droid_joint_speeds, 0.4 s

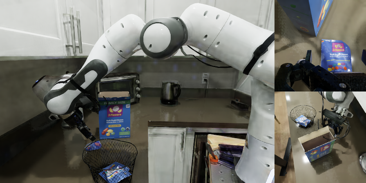R joints 5 62 0 -65 -27 104 -35, 674 -46 60, -30 -48 -83, -81 59 -5, 88. Camera 204 519 447, 36 -90 -23, -93 -37 0

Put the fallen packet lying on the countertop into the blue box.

[0.01, -0.01, -0.02, -0.02, 0.02, 0.01, -0.02, 0.00]
